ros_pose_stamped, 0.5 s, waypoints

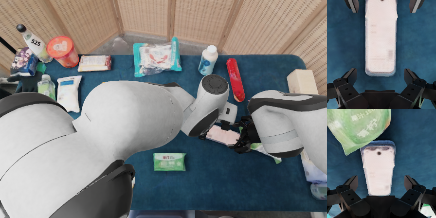R 365 -274 58, 11 44 -89, -96 28 2, 85. L 401 -166 59, -3 -12 -99, -96 27 0, 85. Camera 146 -6 839, 38 2 -92, 5 -100 0
right_pose: {position: {x: 0.3651, y: -0.2736, z: 0.0577}, orientation: {x: -0.583, y: 0.778, z: 0.148, w: 0.179}}
right_gripper: {position: 0.0850}
left_pose: {position: {x: 0.4006, y: -0.1660, z: 0.0594}, orientation: {x: 0.603, y: -0.796, z: 0.038, w: 0.049}}
left_gripper: {position: 0.0849}

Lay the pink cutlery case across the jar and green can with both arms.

right_pose: {position: {x: 0.3691, y: -0.2738, z: 0.0187}, orientation: {x: -0.582, y: 0.781, z: 0.138, w: 0.180}}
left_pose: {position: {x: 0.4007, y: -0.1690, z: 0.0170}, orientation: {x: 0.602, y: -0.796, z: 0.038, w: 0.049}}
left_gripper: {position: 0.0850}
